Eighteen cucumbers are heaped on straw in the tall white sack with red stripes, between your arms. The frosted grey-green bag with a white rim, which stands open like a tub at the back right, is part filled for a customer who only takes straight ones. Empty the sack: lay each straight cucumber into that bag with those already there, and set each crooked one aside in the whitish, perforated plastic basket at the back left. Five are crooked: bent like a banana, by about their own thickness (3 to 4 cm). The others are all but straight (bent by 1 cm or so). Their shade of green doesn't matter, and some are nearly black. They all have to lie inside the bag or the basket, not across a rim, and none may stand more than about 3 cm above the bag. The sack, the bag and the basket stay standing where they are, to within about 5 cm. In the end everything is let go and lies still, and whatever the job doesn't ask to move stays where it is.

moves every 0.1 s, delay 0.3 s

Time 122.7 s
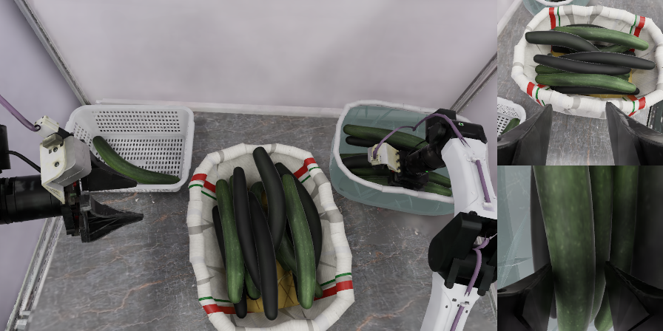C561 R603706351468594509512495599049 L461619302591531529531499405053

R492458509510519502500
R490448515515523502500
R489439521519525501500
R486437526521526501500
R482442528521526502500
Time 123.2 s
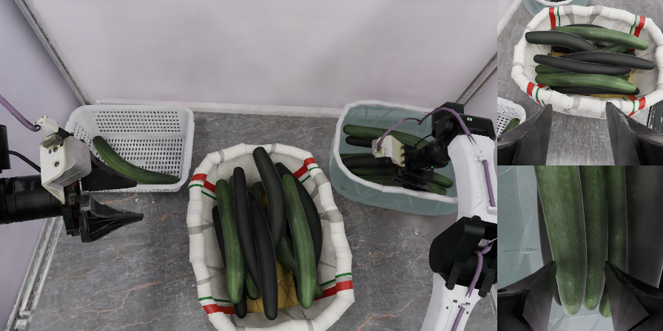C561 R602697350468594515523492597049 L461619302591531529531499405053

R481449528520526502500
R484453528520527501500
R489453528521528500500
R492452528522529500500
R493451528523530500500
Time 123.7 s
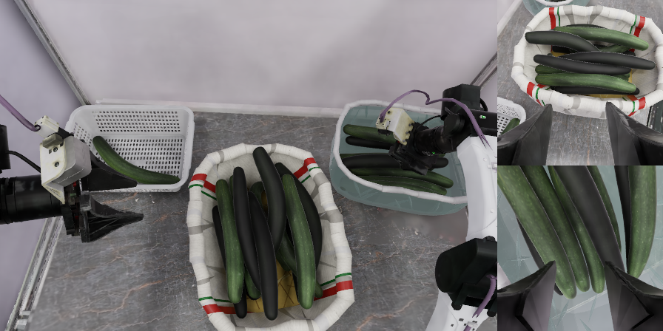C561 R597679358474587542548473584049 L461619302591531529531499405053

R496454527524530500500
R497457526525530501500
R500465520520524500500
R503469517516518500500
R504472514513512500500
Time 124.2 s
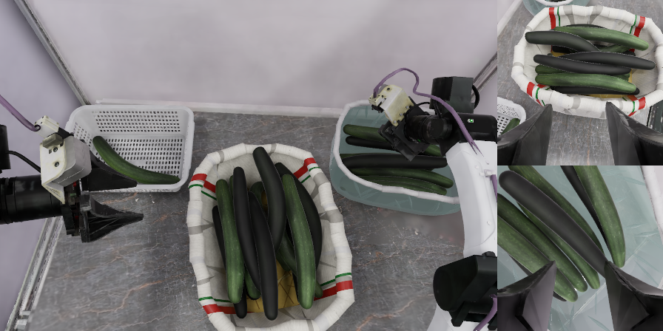C561 R593670364490578562567460562049 L461619302591531529531499405053

R504476510511509499500
R503477509510507499500
R502478508509506499500
R500480506508505499500
R499484504506503499500
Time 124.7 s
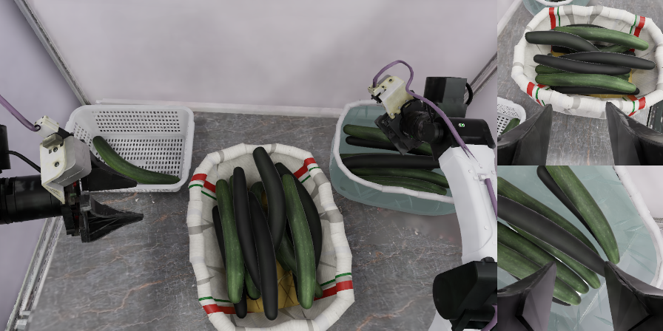C561 R593667367498573569574455550049 L461619302591531529531499405053

R499490502504501500500
R500497501
R501503500
R501506500
R501507499
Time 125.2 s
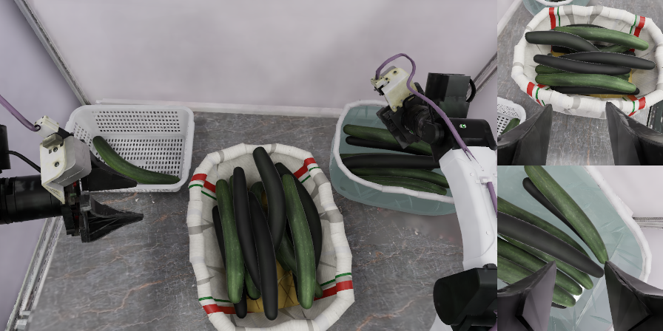C561 R593661368501567574575451544049 L461619302591531529531499405053

R501506499
R501506499
R501505500
R501504500
R501504500
R500504500
